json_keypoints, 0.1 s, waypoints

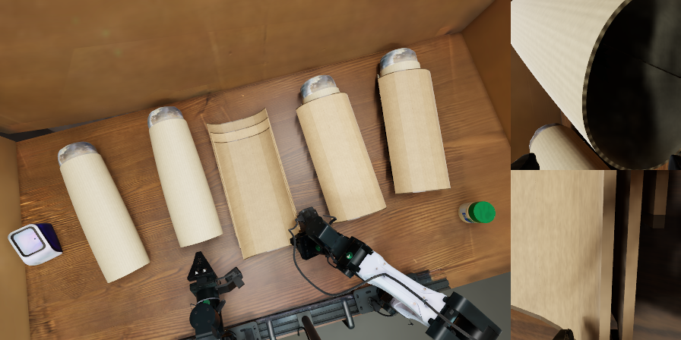R 224 -30 41, 18 50 -85, 0 -86 -51, 14. L 251 242 130, 89 0 -47, -47 1 -89, 51. Camera 313 70 1034, 15 -4 -99, -28 -96 0
{"right": {"points": [202.8, -90.0, 142.3, 224.0, -15.2, 49.4, 224.0, -44.4, 32.1]}, "left": {"points": [144.8, 242.5, 186.2, 234.5, 242.7, 98.9, 267.6, 241.9, 161.8]}}

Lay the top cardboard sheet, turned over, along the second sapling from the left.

{"right": {"points": [202.9, -89.4, 139.4, 224.0, -22.3, 41.6, 223.6, -40.4, 31.4]}, "left": {"points": [144.9, 243.0, 186.3, 233.5, 243.3, 97.9, 267.5, 242.2, 160.8]}}
